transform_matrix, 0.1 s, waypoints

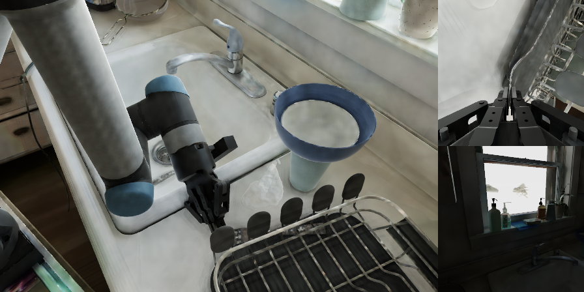R 290 -327 44, -40 -80 -45, 17 -55 82, 3. Camera 78 -499 557, 53 43 -73, 63 -77 0
matrix: 0.902 0.174 -0.396 0.290 -0.244 -0.551 -0.798 -0.327 -0.357 0.816 -0.454 0.044; gripper: 0.003

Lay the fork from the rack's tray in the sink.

matrix: 0.924 0.166 -0.345 0.310 -0.178 -0.610 -0.772 -0.272 -0.338 0.775 -0.534 0.064; gripper: 0.000
